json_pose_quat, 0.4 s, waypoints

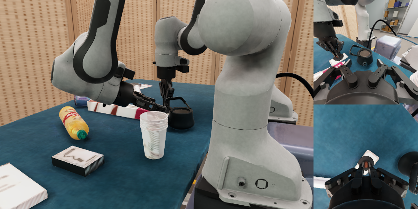R 328 -95 39, -1 0 -100, -67 74 0, 12. L 273 90 90, -59 -70 -41, -76 65 0, 85. Camera -56 749 325, 43 -85 -30, -89 -45 -1
{"right": {"position": [0.328, -0.095, 0.039], "rotation": [0.003, 0.361, -0.933, -0.001], "gripper": 0.012}, "left": {"position": [0.273, 0.090, 0.090], "rotation": [0.493, 0.352, -0.762, 0.229], "gripper": 0.085}}

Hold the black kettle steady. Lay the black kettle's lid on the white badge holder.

{"right": {"position": [0.329, -0.094, 0.039], "rotation": [0.001, 0.361, -0.933, 0.000], "gripper": 0.000}, "left": {"position": [0.280, 0.101, 0.116], "rotation": [0.494, 0.352, -0.762, 0.227]}}
